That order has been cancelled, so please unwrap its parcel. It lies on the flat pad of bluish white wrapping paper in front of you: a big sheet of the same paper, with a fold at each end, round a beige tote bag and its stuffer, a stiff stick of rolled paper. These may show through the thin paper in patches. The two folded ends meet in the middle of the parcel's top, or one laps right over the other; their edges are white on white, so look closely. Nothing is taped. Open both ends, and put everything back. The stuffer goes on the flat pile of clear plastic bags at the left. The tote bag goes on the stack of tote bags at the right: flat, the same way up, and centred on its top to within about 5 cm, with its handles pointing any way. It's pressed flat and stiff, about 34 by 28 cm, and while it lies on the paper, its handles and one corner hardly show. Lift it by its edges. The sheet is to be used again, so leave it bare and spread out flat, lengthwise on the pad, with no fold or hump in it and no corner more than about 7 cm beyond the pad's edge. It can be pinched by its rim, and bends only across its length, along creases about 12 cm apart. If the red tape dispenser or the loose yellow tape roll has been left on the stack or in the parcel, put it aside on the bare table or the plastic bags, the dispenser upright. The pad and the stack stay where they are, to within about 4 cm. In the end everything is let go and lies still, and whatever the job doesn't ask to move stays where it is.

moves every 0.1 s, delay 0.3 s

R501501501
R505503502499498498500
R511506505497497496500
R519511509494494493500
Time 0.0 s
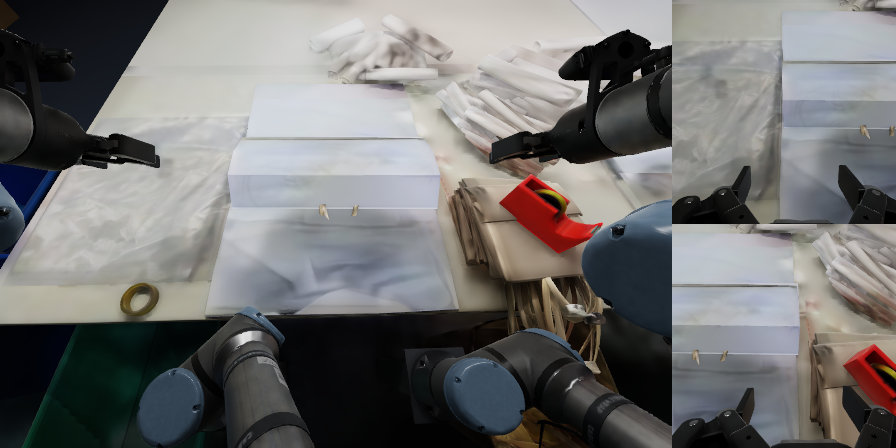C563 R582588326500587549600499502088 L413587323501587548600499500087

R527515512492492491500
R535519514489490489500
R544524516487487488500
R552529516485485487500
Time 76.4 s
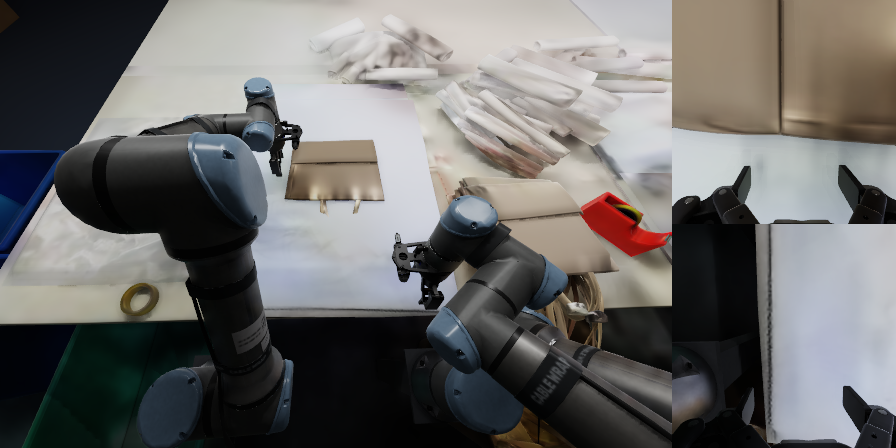C563 R555668286500599487500513599088 L450685404500600500502501400087

L500502499
hold
hold
hold
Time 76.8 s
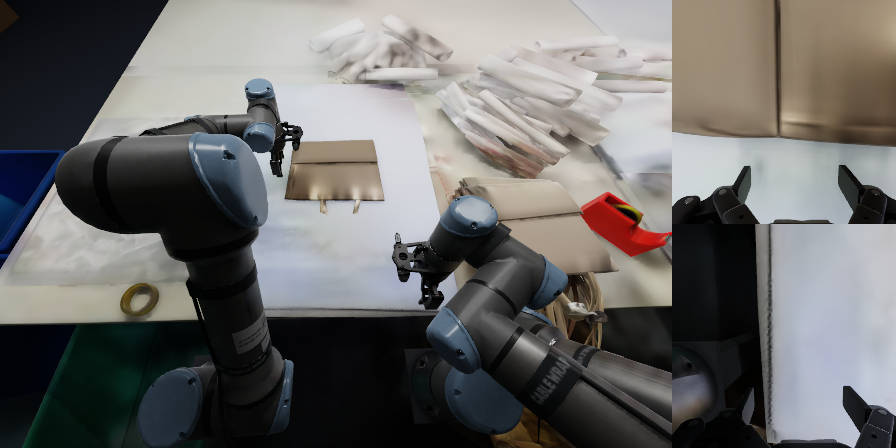C563 R555668286500599487500513599088 L450686403500600500502500400087

R499498503
R495493512
R488486526501500500500
R481478544502500501500
R473472564503500501500
R467469585504499501500
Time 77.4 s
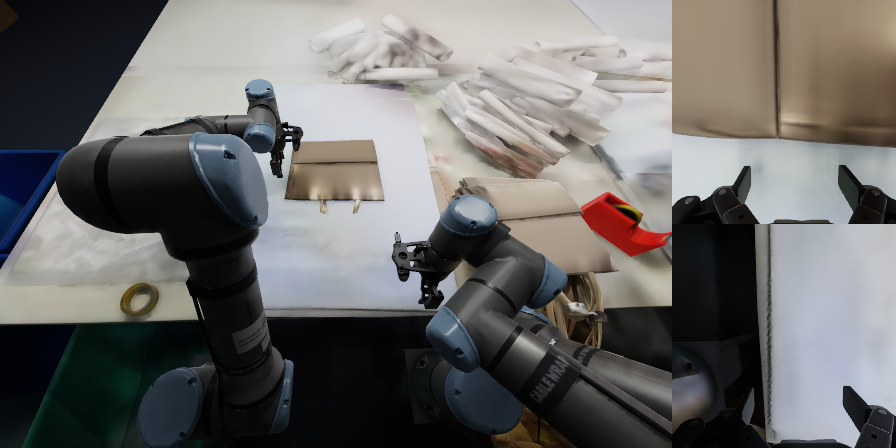C563 R555667287500599487500513599088 L451686403500600500502500400087

R464471605504499501500
R463477623504499501500
R472485600503499501500
R475494612504500501500
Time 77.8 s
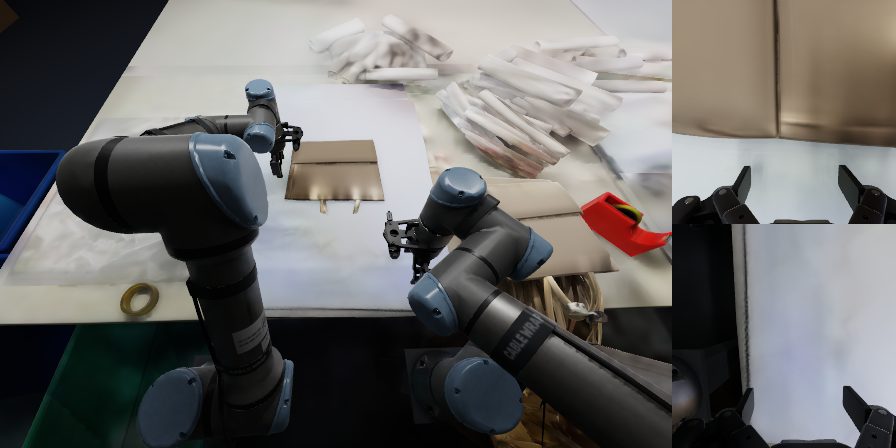C563 R549661300500599489500511599088 L450686403500600500502500400087

R480505623504500501500
R485507599503500500500
R489517614504500500500
R495529623504499500500
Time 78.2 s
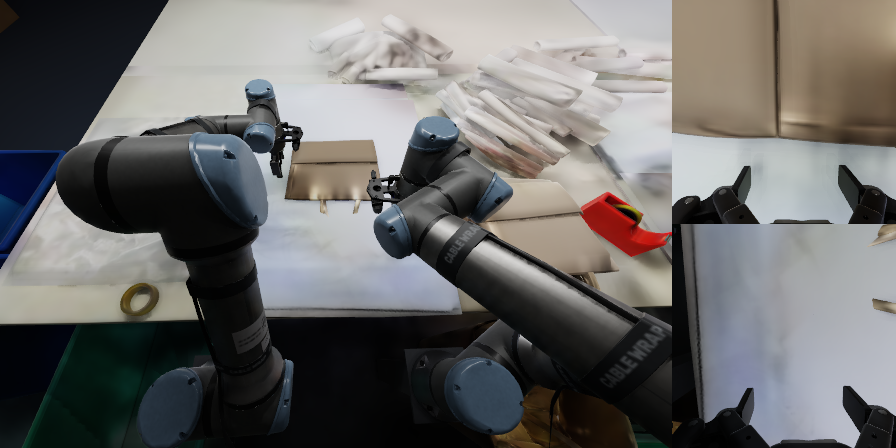C563 R542657327499600491499509600088 L450686403500600500502500400087

R498526599503499500500
R504536608503499500500
R510546610503499499500
R517555615504500499500
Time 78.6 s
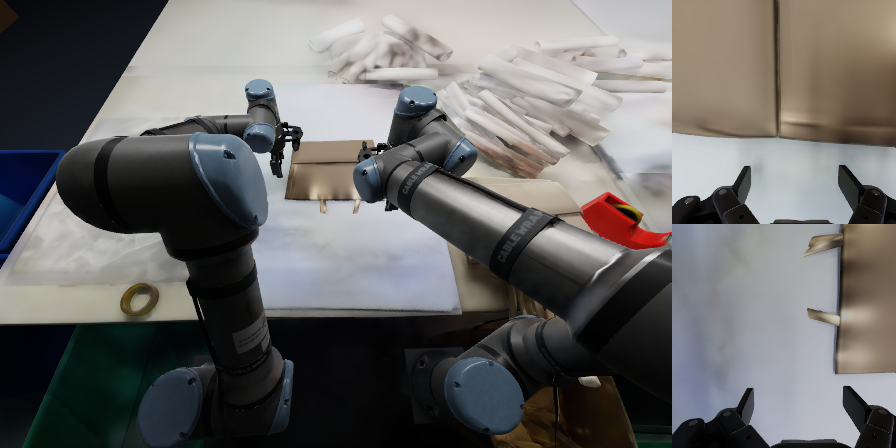C563 R539660354499600494499506600088 L450686403500600500502500400087

R515546590503500499500
R519550584
R520549573502500499500
R520546564
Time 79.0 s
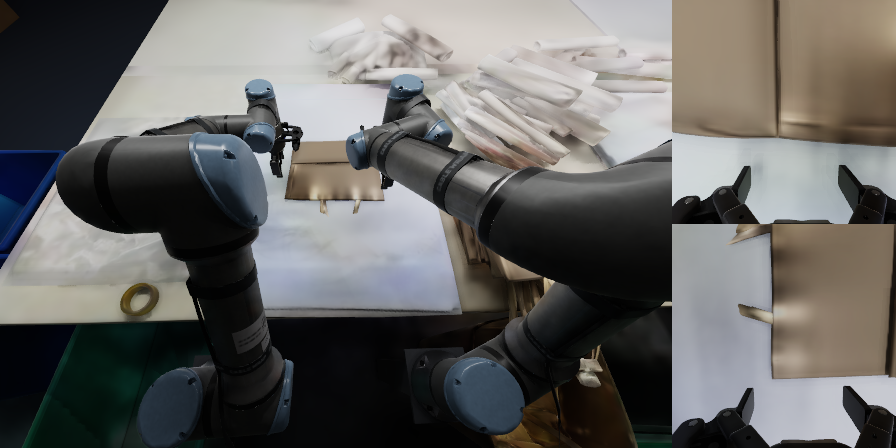C563 R541670380499600497499503600088 L450686403500600500502500400087

R517538550
R512526534
R508516520
R504508511
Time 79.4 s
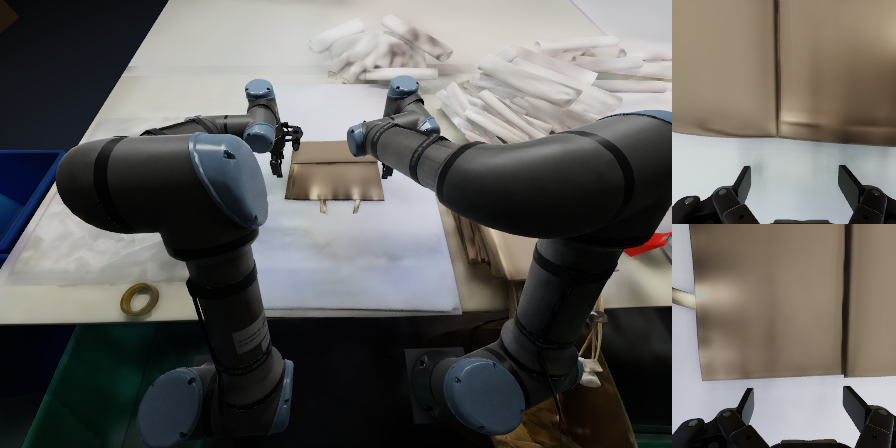C563 R545681398500600499499501600088 L450686403500600500502500400087

R502504506
R501502503
R501501502
hold
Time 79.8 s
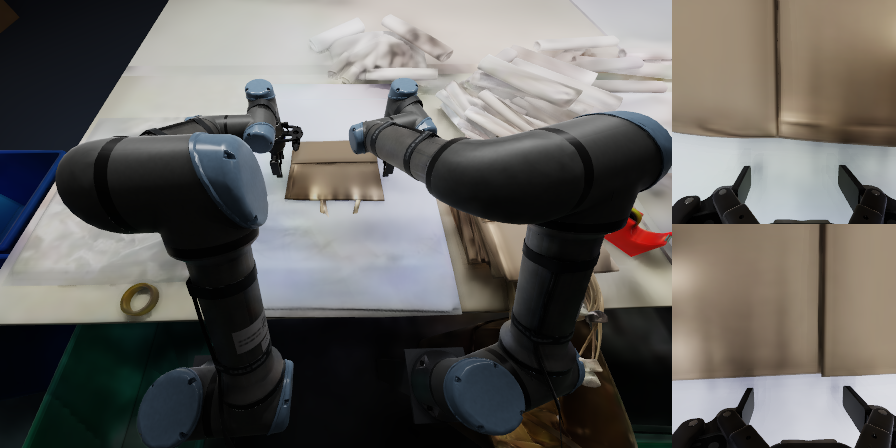C563 R548686404500600499499501600088 L450686403500600500502500400087

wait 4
R500501499 L500501500
R500502499 L500502500
R500503499 L500503500
R500504499 L500504500
R500505499 L500505500
R500505499 L500506499
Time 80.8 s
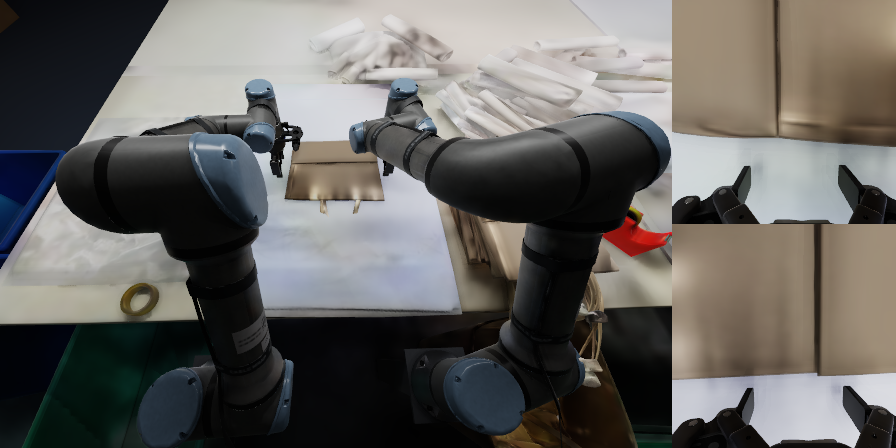C563 R548686405500600499499501600088 L450686403500600500502500400087

R500505499 L500507499
R500505499 L500507499
R500505499 L500507499
R500505499 L500507499
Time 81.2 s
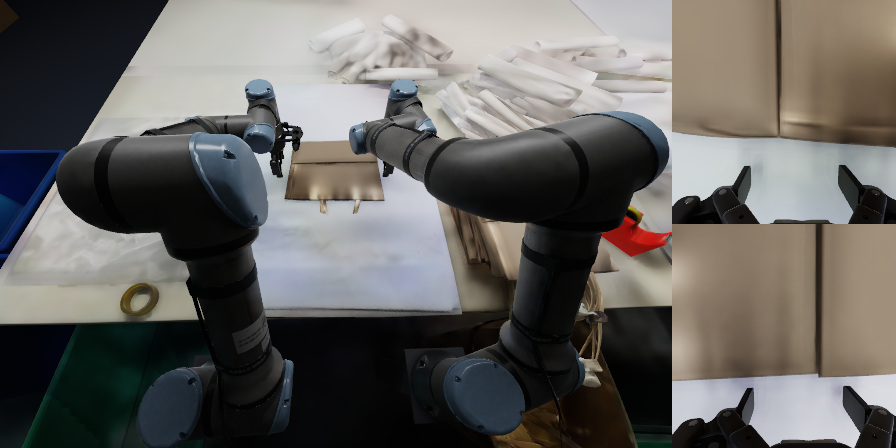C563 R548687405500600499499501600088 L450687404500600501502501400087

R500505499 L500507499
R500505499 L500507499
R500505499 L500507499
R500505499 L500507499
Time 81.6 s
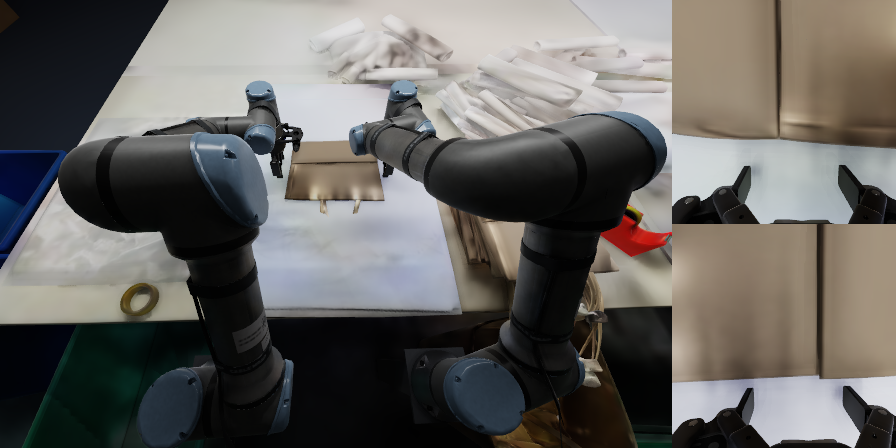C563 R548688405500600499499501600088 L450688404500600501502501400087

R500505499 L500507499
R500505499 L500507499
R500505499 L500507499
R500505499 L500507499
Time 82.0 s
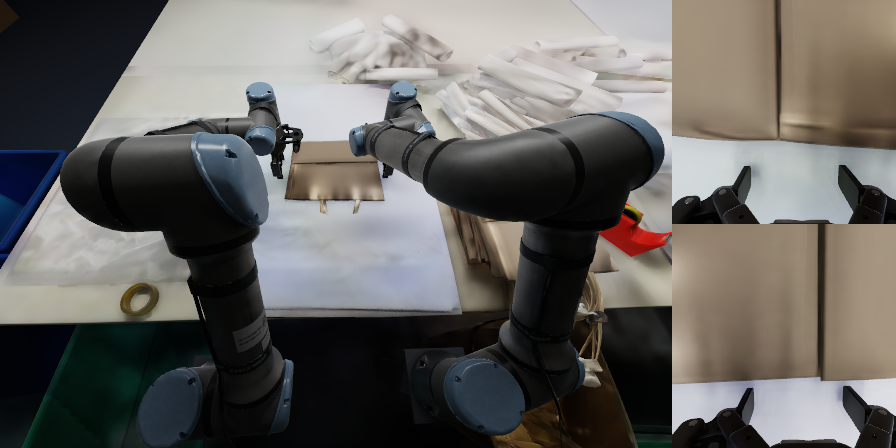C563 R548689405500600499499501600088 L450689404500600501502501400087

R500506499 L500507499
R500506499 L500507499
R500505499 L500507498
R500506499 L500507498
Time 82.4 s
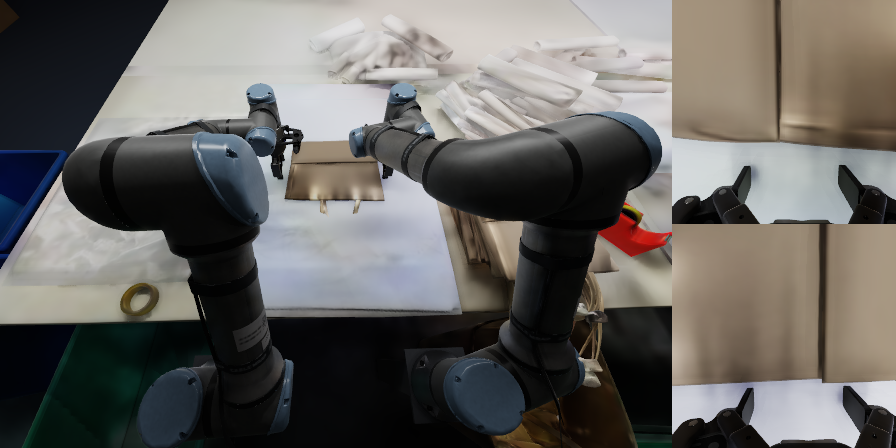C563 R548690405500600499499501600088 L450689404500600501502501400087

R500500500 L500500500
L500500500
hold
R500498499
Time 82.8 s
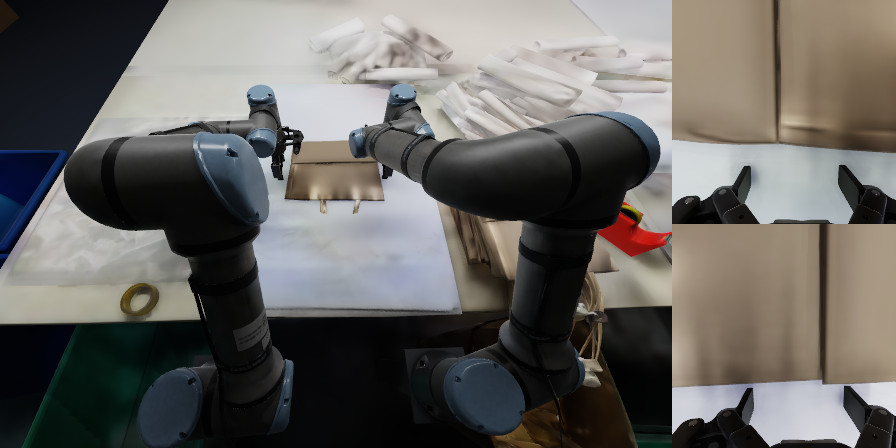C563 R548690405500600500499500600088 L450690404500600501502501400087

hold
R499498500501499500500 L502500500500504500500
R498498500 L504500500500508500500
R497498500 L506500500500508500500
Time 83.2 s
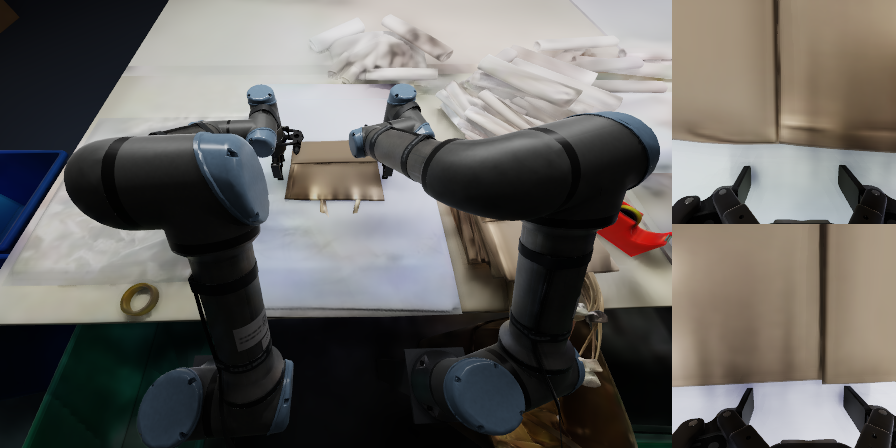C563 R548690405500600499499501600088 L450690404500600500502500400087

R496498501 L507500500500506500500
R495498501 L508500500500504500500
R495498501 L508501500
R495498501 L507501500
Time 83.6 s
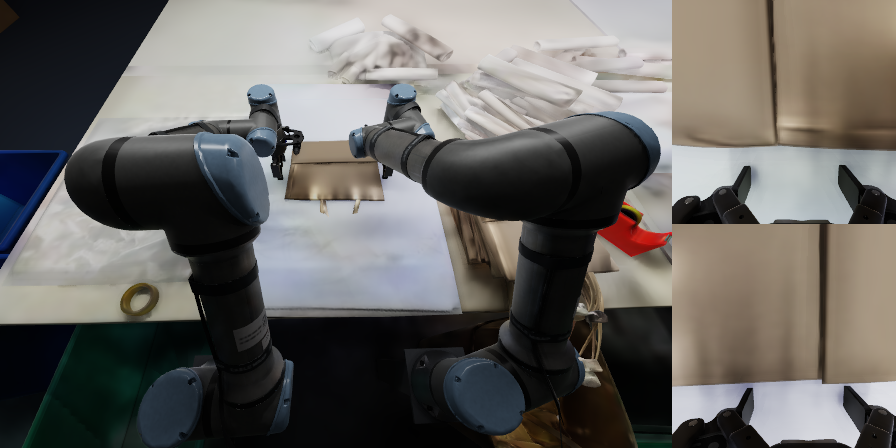C563 R548690405500600500498500600088 L451690404500600500497500400087

R495498501 L507501500
R496499501 L506502500
R496500500 L506502500
R497500500 L505502500
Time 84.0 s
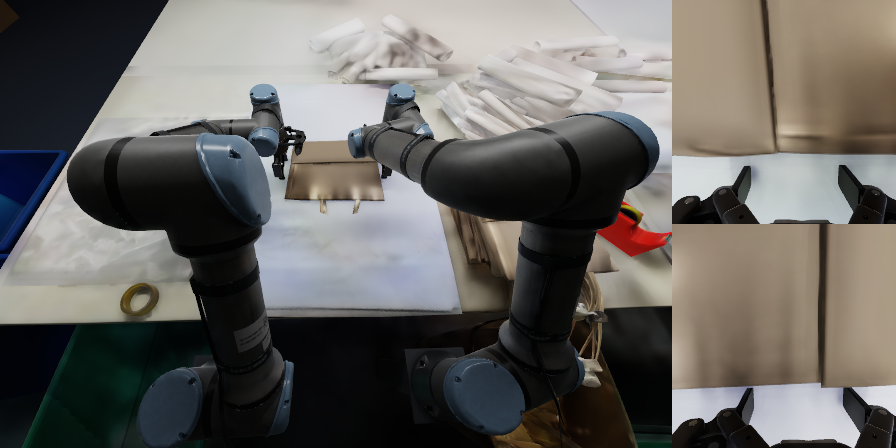C563 R547690406500600500498500600088 L453690404500600501495501400087

L505502500
R499501500 L505501500
R499501500 L505501500
R499501500 L505501500
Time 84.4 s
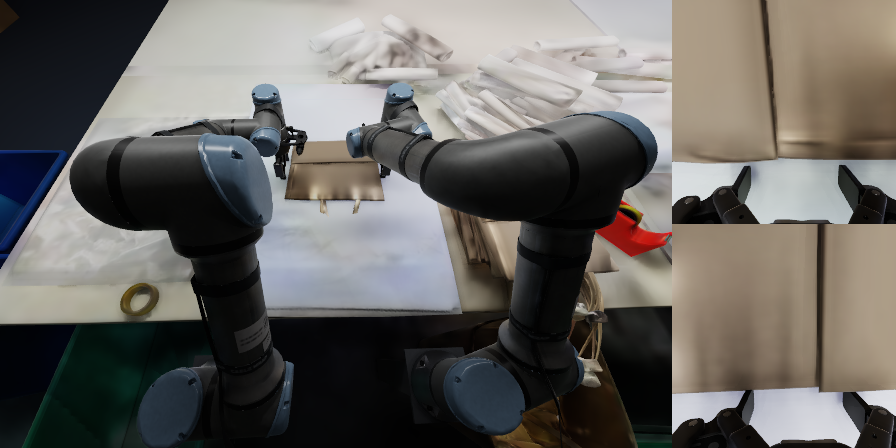C563 R546690406500600501498499600088 L454690404500600501495501400087

R499501500 L505502500
R499501501 L505502499
R499501501 L505502499
R498500501 L505502499
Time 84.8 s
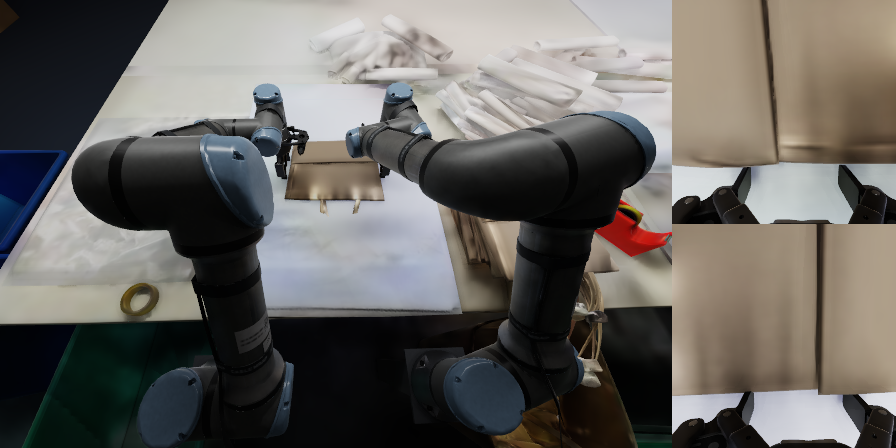C563 R545690406500600501498499600088 L455690404500600501495501400087

L504502500
L503502500
L502502500
hold
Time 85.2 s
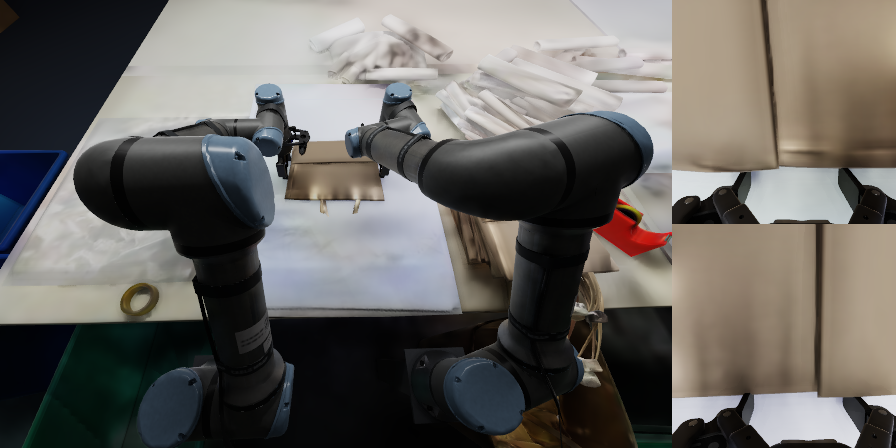C563 R545690406500600500498500600088 L456690404500600501495501400087

hold
hold
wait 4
L501500500
R499500500 L502500500
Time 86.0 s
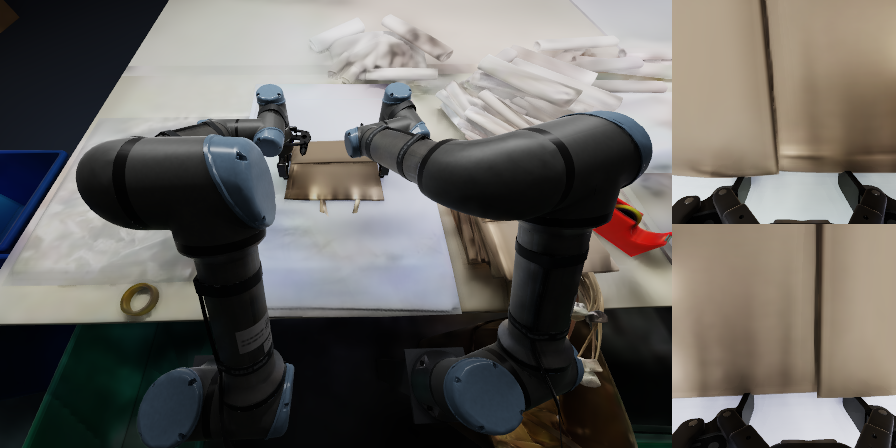C563 R545690406500600500498500600088 L457690404500600500495500400087

R498500500 L503500500
R497500500 L503499500
R496500500 L504499500
R496500500 L503499500
R496500499 L503500500
R496500499 L503500500
R496500499 L503500500
R496500499 L503500500
R496500500 L503499500
R496500500 L503499500
R496500500 L503499500
R495500500500498501500 L503499499500501499500
R495500500500497501500 L504500499500503499500
R495500500500497501500 L504500500
R495500500 L504500500
R495500500 L503500500
R496500500 L503500499
R496500500 L503500499
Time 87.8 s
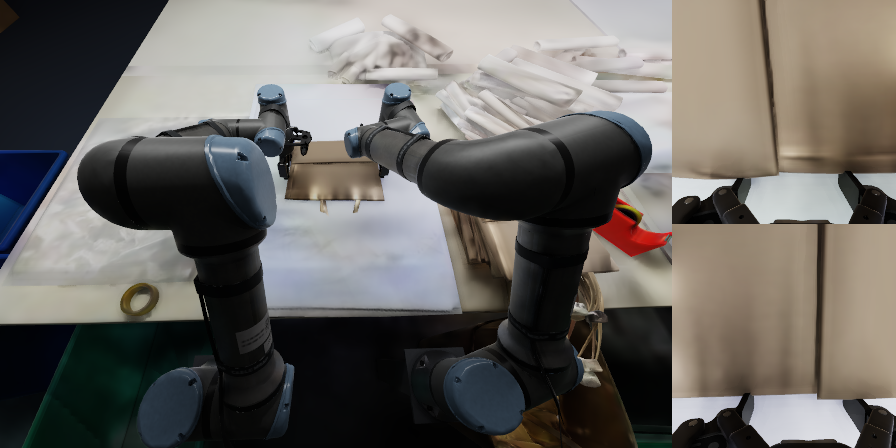C563 R544690406500600500496500600088 L457690404499600500494500400087

R496500500 L503500499
R496500500 L503500499
R496500500 L503500499
R495500500 L504500499
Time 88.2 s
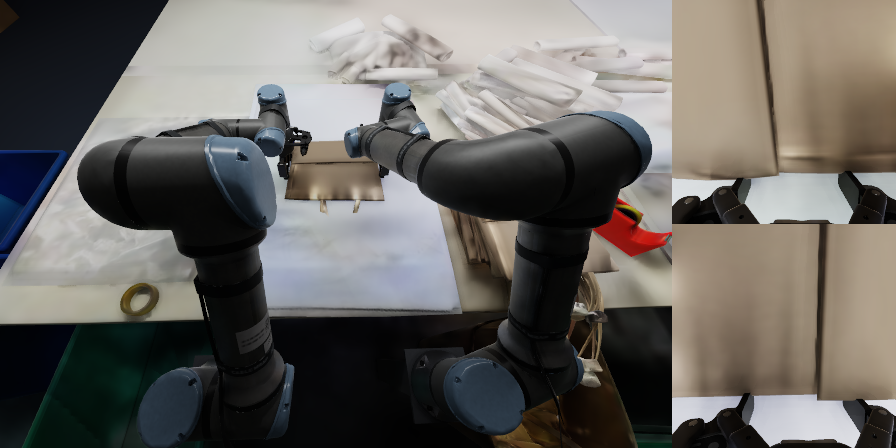C563 R544690406500600500496500600088 L457690404500600500493500400087

R494500500 L504500499
R505482495 L515482494
R515465490 L525465489
R533453481 L543452480
R548445474 L557444474
R559444469 L567442468
R547457474 L555456473
R551458472 L559457471
R553457471 L561456470
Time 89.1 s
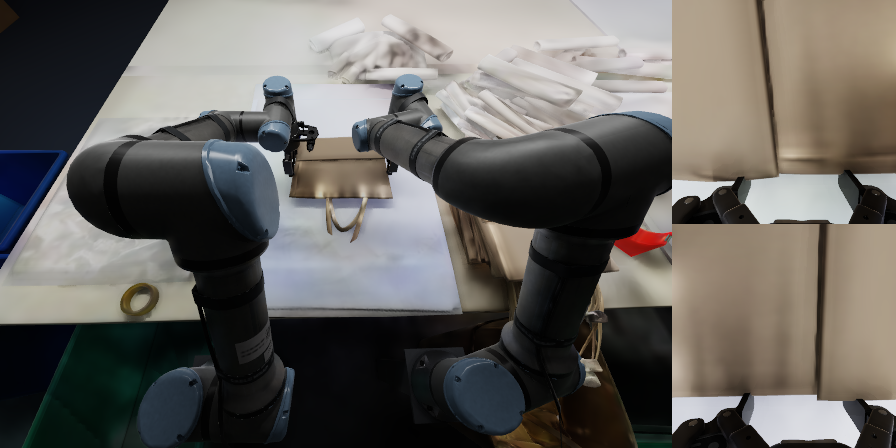C563 R552681403500600500496500600088 L465681400500600500493500400087

R560453468 L568452467
R547462474 L555461473
R550460473 L558458472
R553458471 L561456470
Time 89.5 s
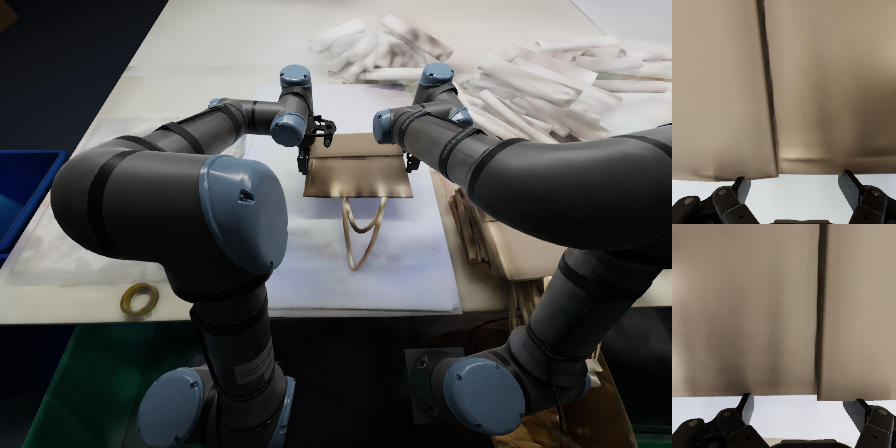C563 R567669395500600500496500600088 L480669393500600500493500400087

R560454468 L568451467
R547463474 L555460473
R550460473 L559458471
R553458472 L561456470
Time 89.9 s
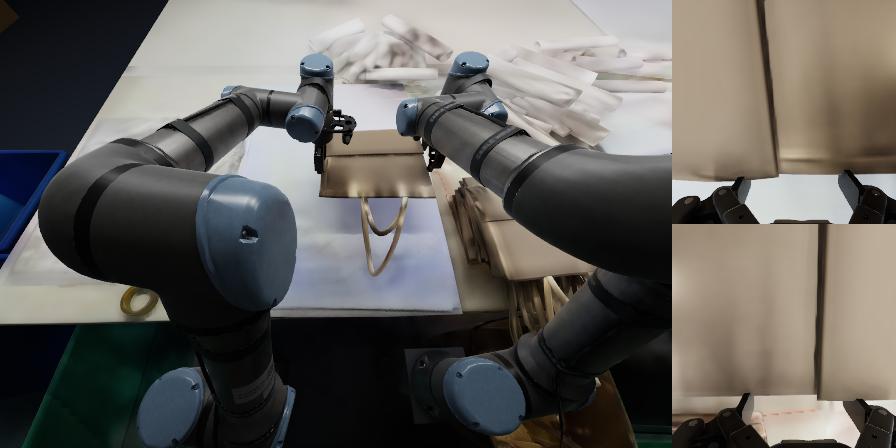C563 R579660389500600500496500600088 L492661387499600500493500400087

R560454469 L568451467
R547462475 L555460473
R550460473 L559457471
R553458472 L561456469
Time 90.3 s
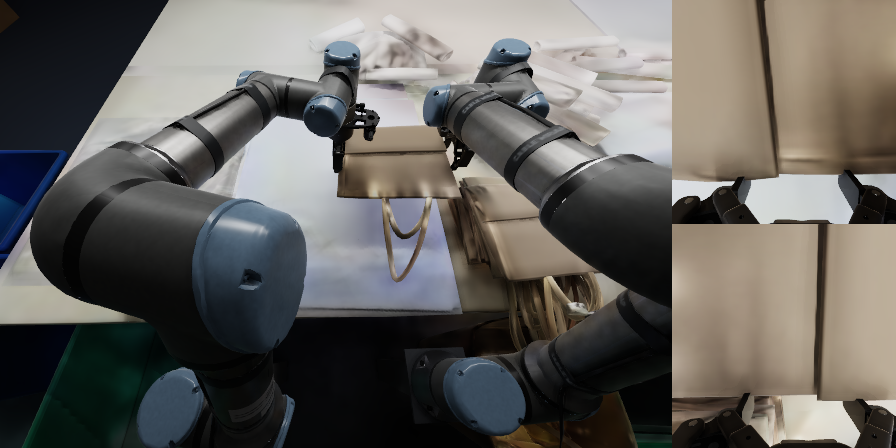C563 R592650382500600500496500600088 L505651380499600500493500400087

R559453469 L568451466
R547462475 L555460473
R550459474 L559457471
R553458472 L561456469
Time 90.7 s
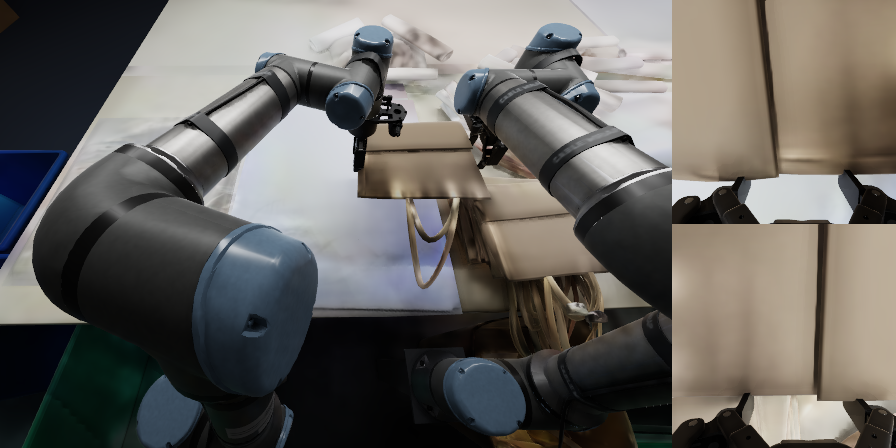C563 R608640374500600500496500600088 L521640372499600500493500400087

R559453469 L568452466
R547462475 L555462472
R543464477 L552464474
R540467478 L549467476
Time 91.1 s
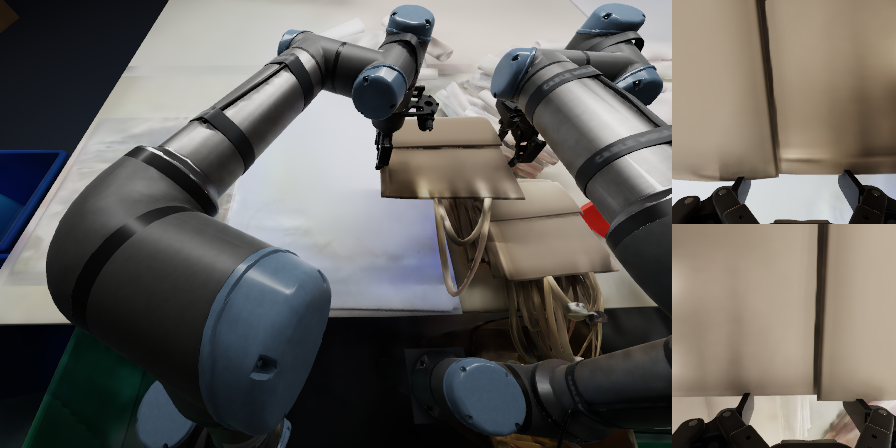C563 R619631368500600500496500600088 L532631366499600500493500400087

R540467478 L549467476
R542466478 L551466475
R531473483 L540473480
R520481489 L529481485
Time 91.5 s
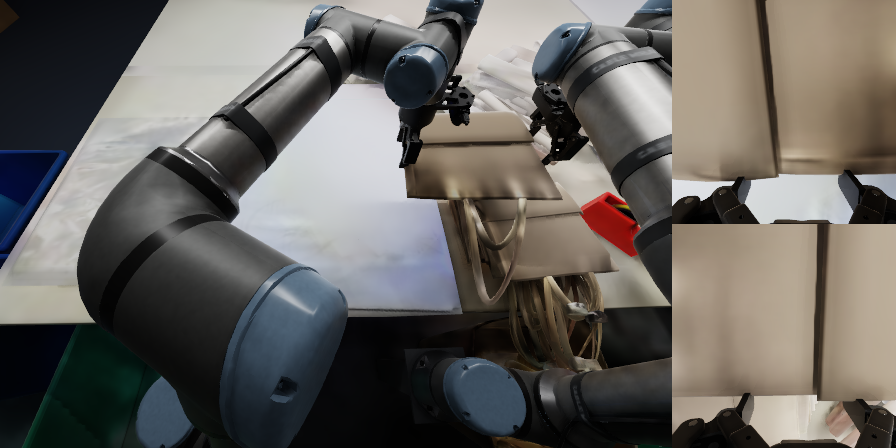C563 R632622362501600500496500600088 L545623360499600500493500400087

R510489494 L519488490
R503494497 L512494494
R499497499 L508496496
R497498500 L506498497
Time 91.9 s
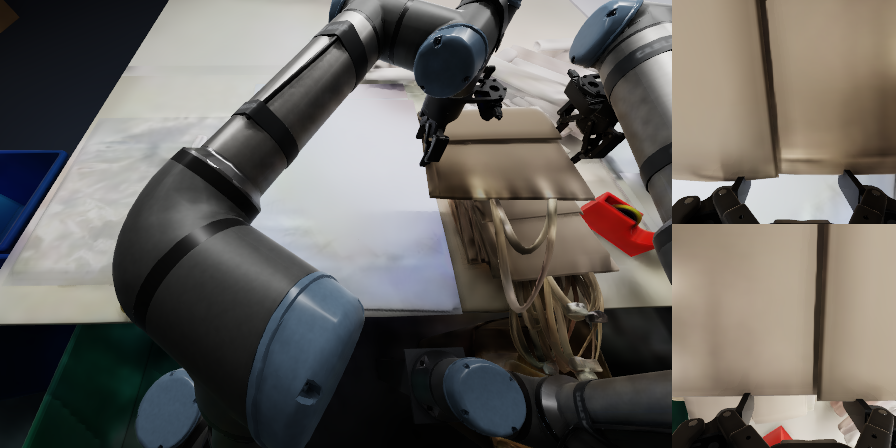C563 R640616357501600500496500600088 L554616356499600500493500400087

R496499501 L505498497
R496499501 L505498497
R496499501 L505498497
R500502499 L509502495
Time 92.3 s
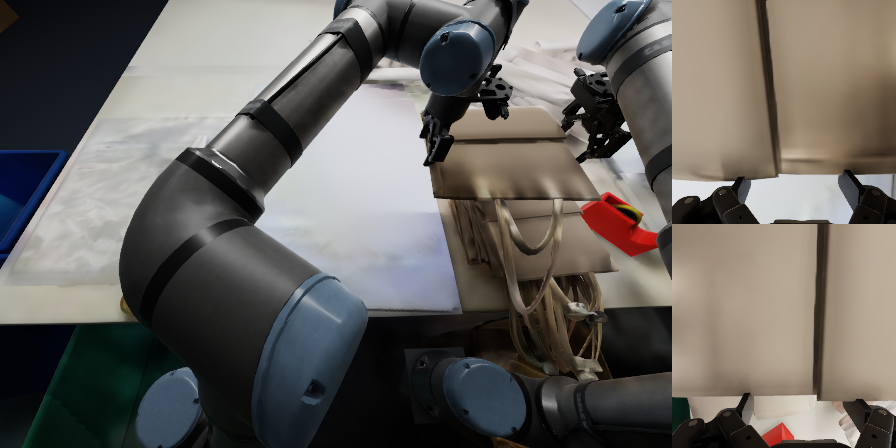C563 R642615356501600500496500600088 L555615355499600500493500400087

R504506497 L513505493
R509509495 L517509491
R512512494 L519511490
R513514493 L521513490
R514515492 L521514489
R514515492 L521514489
R514516492 L521514489
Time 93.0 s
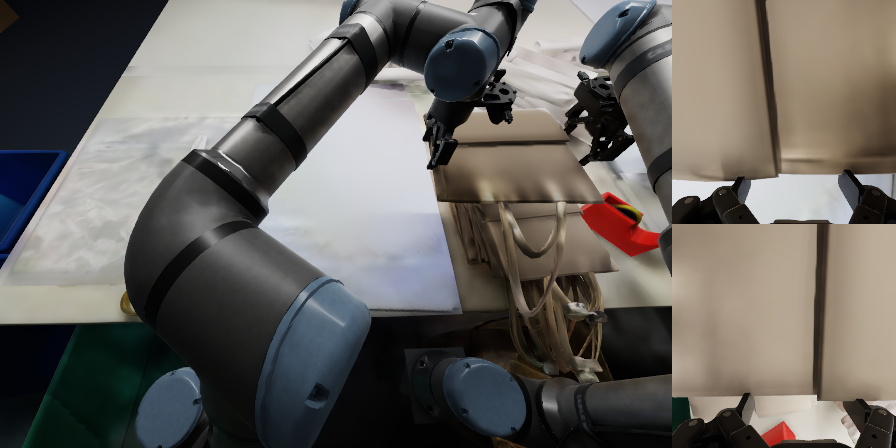C563 R644616355501600501496500600088 L557617354499600501493500400087

R512513494 L519512490
R512513494 L519512491
R512514493 L519512490
R513514493 L520512490
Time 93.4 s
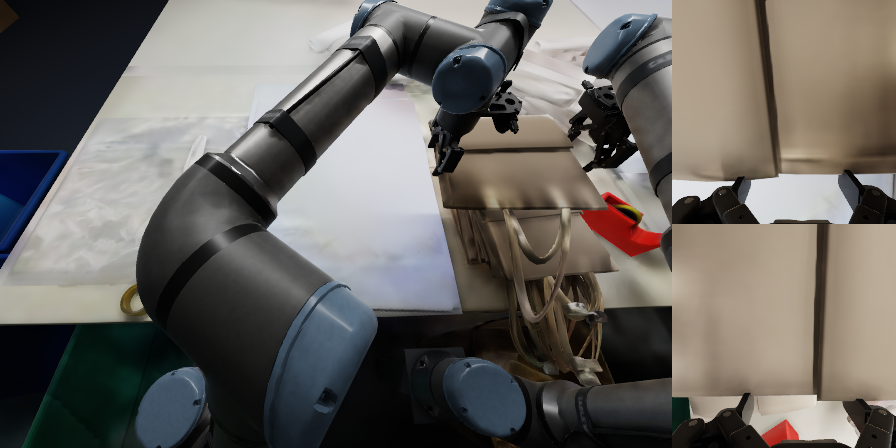C563 R649620353501600501495500600088 L562620351499600501493501400087

R514515492 L521513489
R514516492 L521513489
R515516492 L522514489
R515516492 L522514489
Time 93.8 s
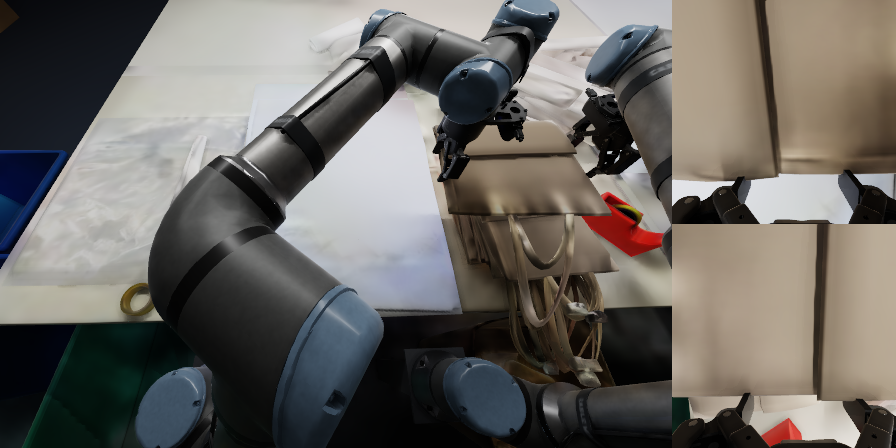C563 R652622351501600501495500600088 L565623350499600501493501400087

R515516492 L522514489
R511513494 L518511491
R511513494 L518511491
R511513494 L518511491
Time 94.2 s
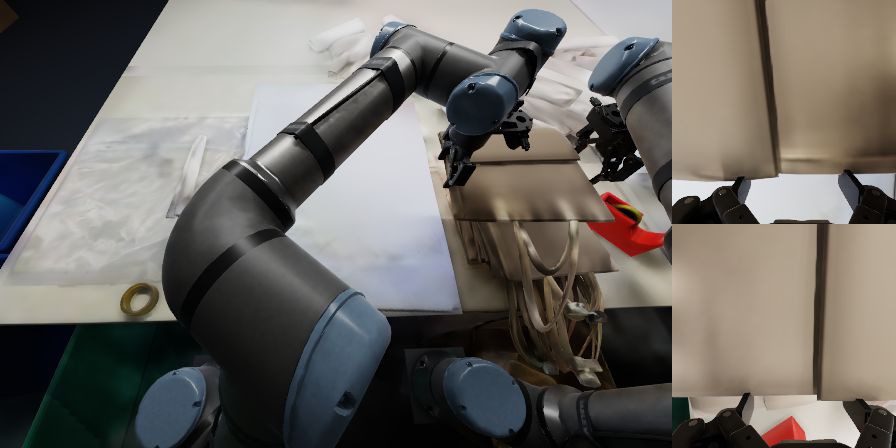C563 R657626349501600501495500600088 L570627347499600501493501400087

R513514493 L520512490
R514515492 L521513490
R515515492 L522513489
R515516492 L522513489
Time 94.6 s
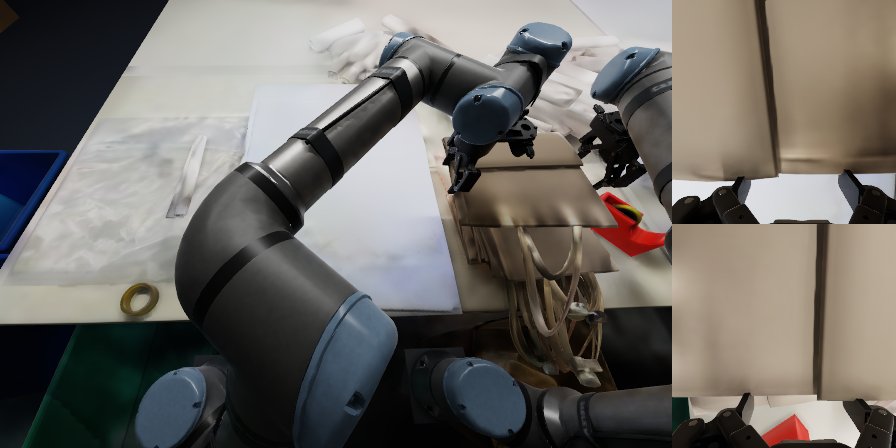C563 R660629347501600501495500600088 L573630345499600501493500400087

R515516492 L522513489
R515516492 L522513490
R511513494 L518510491
R511513494 L518510491
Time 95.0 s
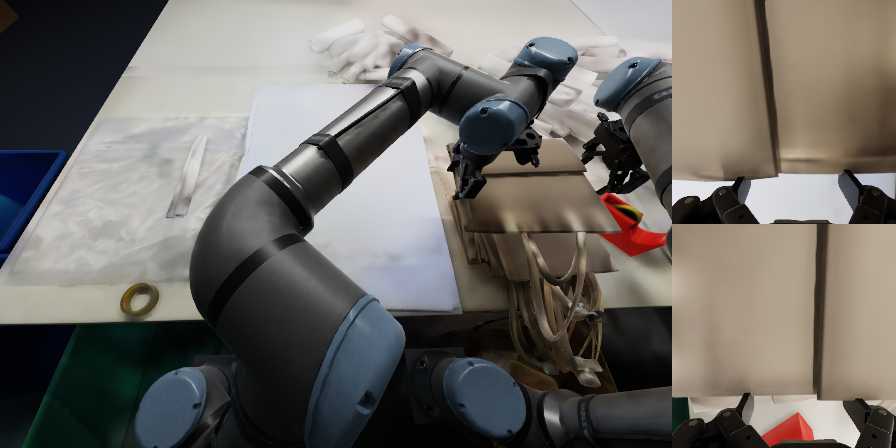C563 R664632345501600501495500600088 L577633343499600500493500400087

R512513493 L519510491
R513514493 L520511491
R514515492 L521512490
R515516492 L521512490
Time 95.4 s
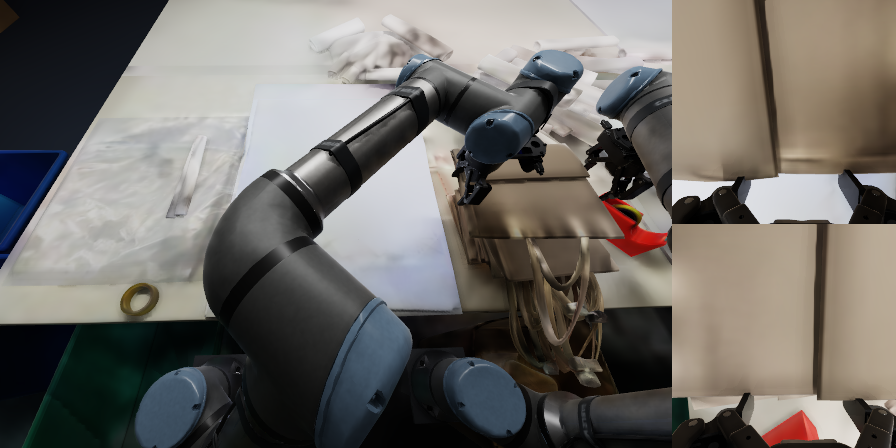C563 R668635343501600501495500600088 L581637341499600500493500400087

R515516492 L522512490
R515516492 L522512490
R515516492 L522512489
R512513494 L518510491
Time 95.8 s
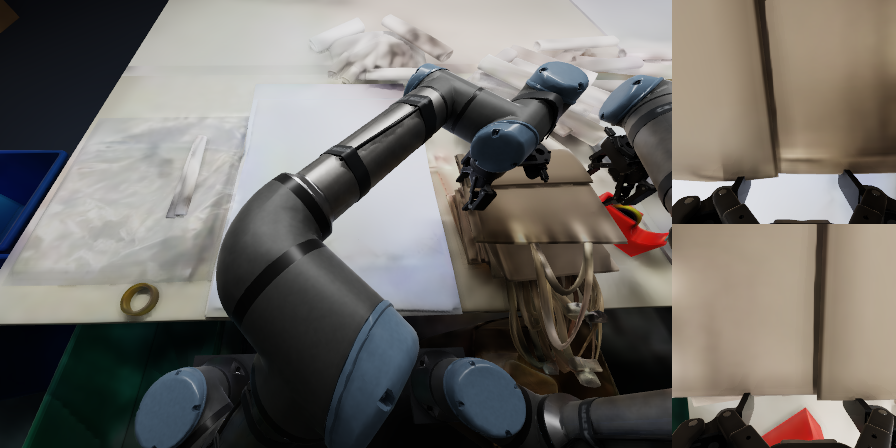C563 R672638341501600501495499600088 L585640339499600500493500400087

R512514494 L518510491
R512514493 L519510491
R513515493 L520511491
R514515492 L521512490
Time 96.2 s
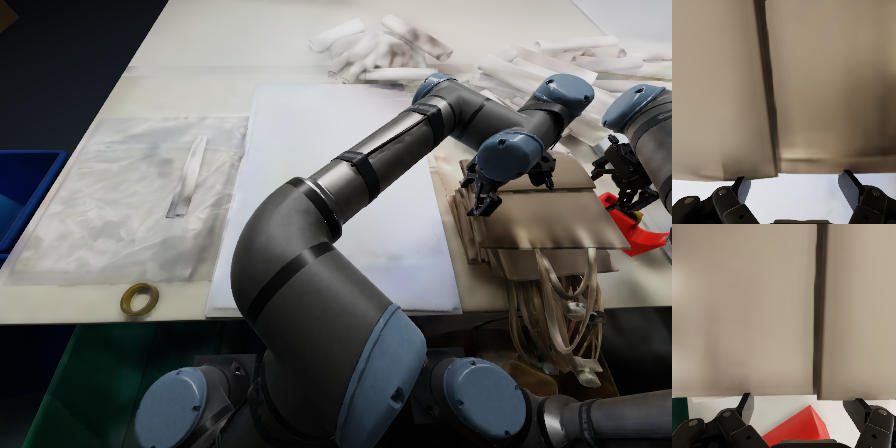C563 R676642339501600501495499600088 L589643337499600500493500400087

R514516492 L521512490
R515516492 L522512490
R515516492 L522512490
R515516492 L522512489
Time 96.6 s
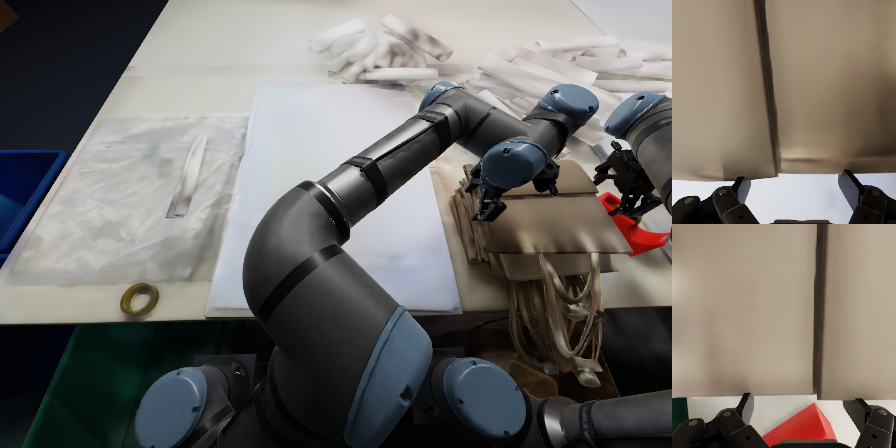C563 R680645337501600501495499600088 L593646335499600500493500400087

R512513493 L518510491
R511515494 L517511491
R510516494 L517512492
R510518494 L517514492
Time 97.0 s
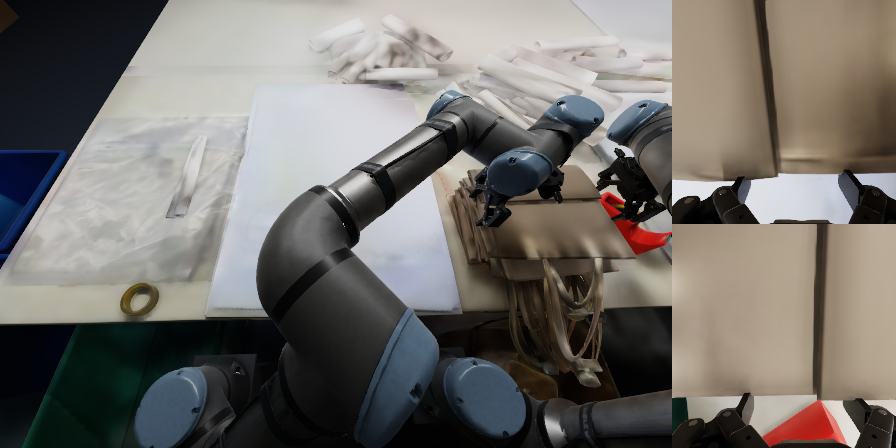C563 R684648335501600501495499600088 L597649333499600500493500400087

R508516495 L515512493
R505518496 L512515494
R502521498 L509517496
R500519499 L507516497
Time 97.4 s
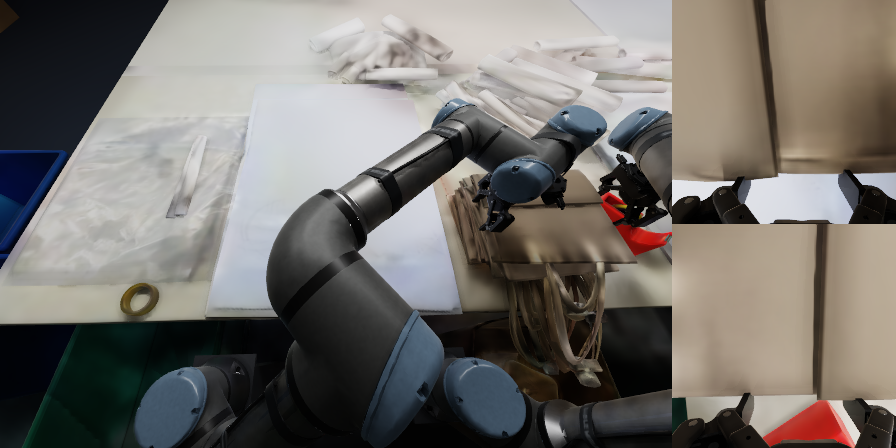C563 R688651333501600501495499600088 L601653331499600500493500400087

R499516500 L505512497
R498511500 L504508498
R503507501 L498504498
R509504501 L491501499
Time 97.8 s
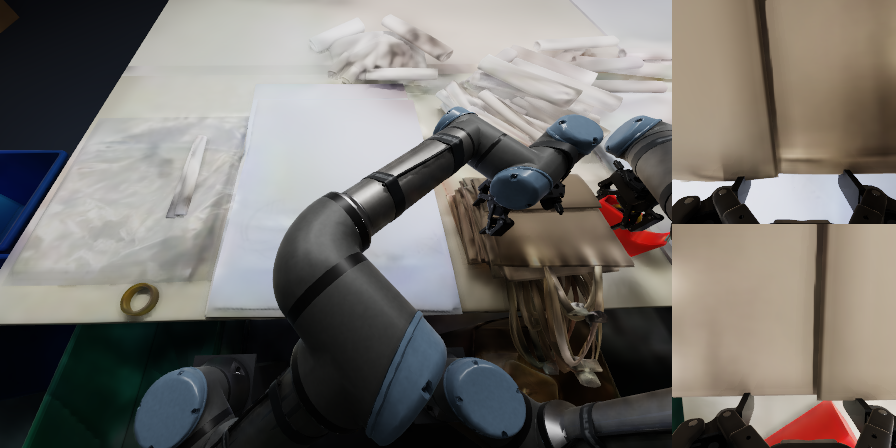C563 R689655332501600501495499600088 L602657331499600501493500400087

R511503501 L489500499
R514491502 L485489499
R516481501 L483479502
R514459501 L485455502
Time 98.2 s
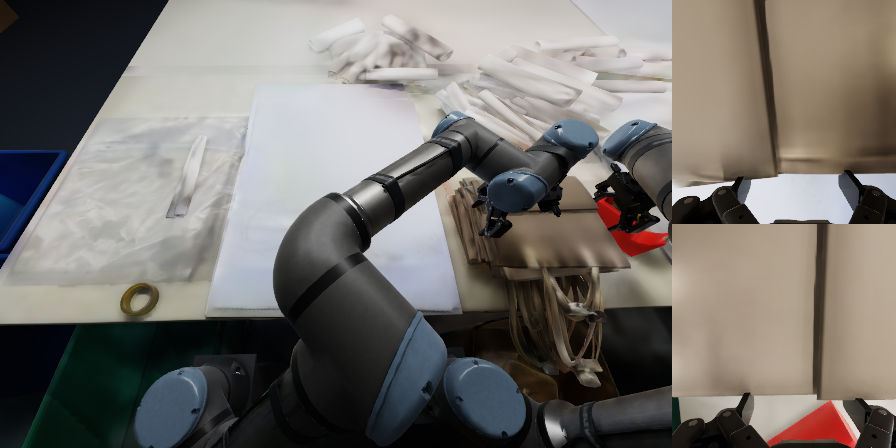C563 R690657332500600501495499600088 L602658330500600501492501400087

R512440501 L487436502
R511425500 L488422502
R510414500 L490411502
R507431500 L492429501
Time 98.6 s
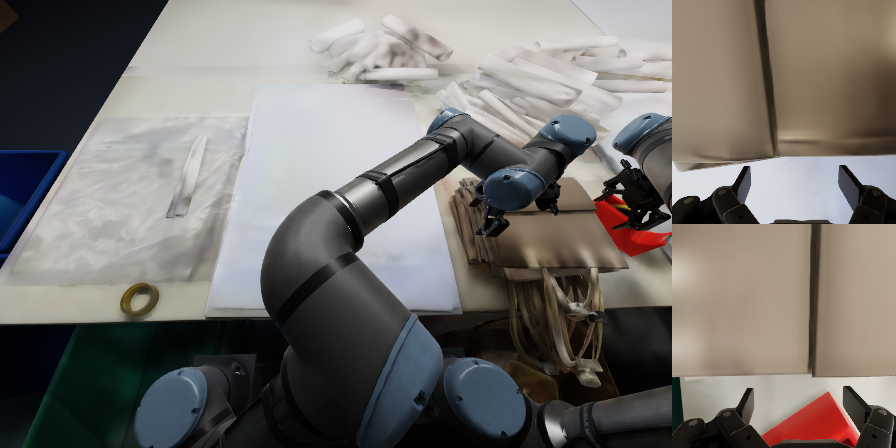C563 R693653333500600500495500600088 L599654330500600500492500400087

R504451499 L494449501
R502471499 L495469501
R501485499 L497483501
R500492500 L498490501
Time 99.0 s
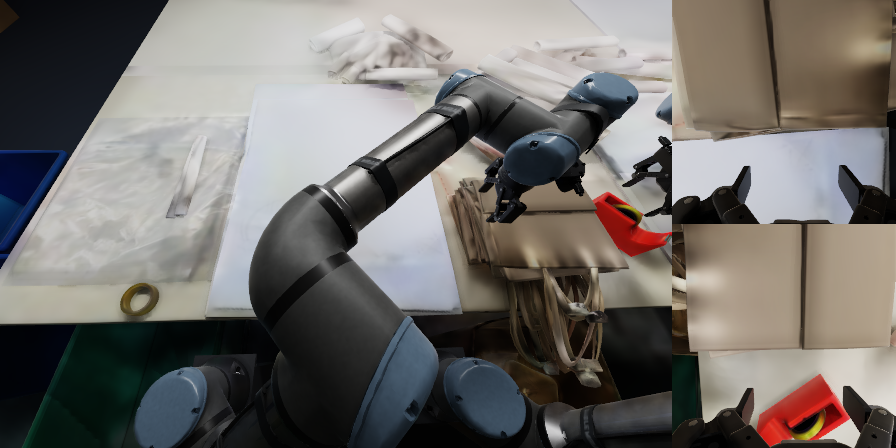C563 R696635333500600500495500600088 L597636330500600500492500400087

R500496500 L498494501
R500498500 L499495501
L499497501
hold
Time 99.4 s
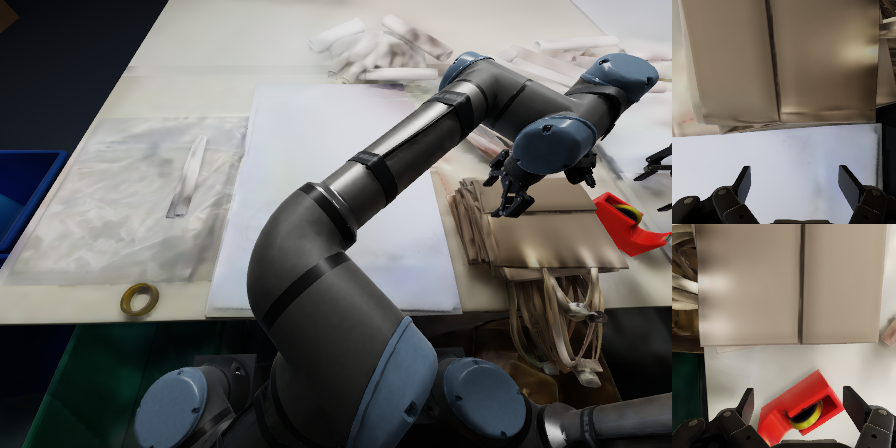C563 R696630333500600500495500600088 L596631330500600500492500400087

hold
hold
hold
hold
